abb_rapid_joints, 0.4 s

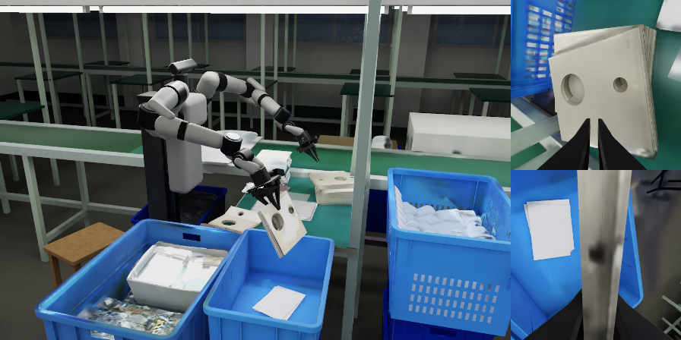R joints -55 75 -53 -100 1 23 -43, 520 -399 202, 49 -6 -87, 85 -20 49, 16. L joints -53 64 -59 -115 12 40 -20, 527 212 172, 61 -12 -78, -78 -25 -57, 6. Camera 898 -1663 812, -31 89 -34, 94 33 0
T_ROB_R: MoveAbsJ [-54.6,74.9,-53.3,-100.3,1.0,23.2,-43.2], vmax, fine, tool0;
T_ROB_R: g_MoveTo 16.2;
T_ROB_L: MoveAbsJ [-52.6,64.3,-59.4,-115.1,12.0,40.1,-20.3], vmax, fine, tool0;
T_ROB_L: g_MoveTo 6.3;

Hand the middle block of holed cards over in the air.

T_ROB_R: MoveAbsJ [-55.1,74.1,-53.7,-98.7,-0.8,26.6,-45.1], vmax, fine, tool0;
T_ROB_R: g_MoveTo 0.0;
T_ROB_L: MoveAbsJ [-53.8,61.1,-59.4,-110.5,9.2,43.5,-23.7], vmax, fine, tool0;
T_ROB_L: g_MoveTo 5.7;
